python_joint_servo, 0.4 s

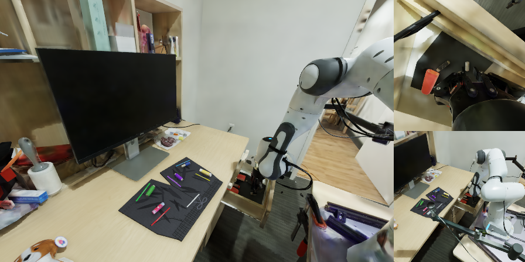R joints -51 66 1 -113 -27 179 -57, 345 -356 -170, -1 0 -100, -57 82 0, 30. Camera 277 390 526, 49 -75 -45, -82 -57 6
arm.servo_j([-0.894, 1.148, 0.020, -1.964, -0.468, 3.117, -0.998])
arm.gripper.move(0.030)

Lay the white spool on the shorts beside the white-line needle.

arm.servo_j([-0.890, 1.226, 0.018, -1.889, -0.472, 3.121, -1.011])
arm.gripper.move(0.031)
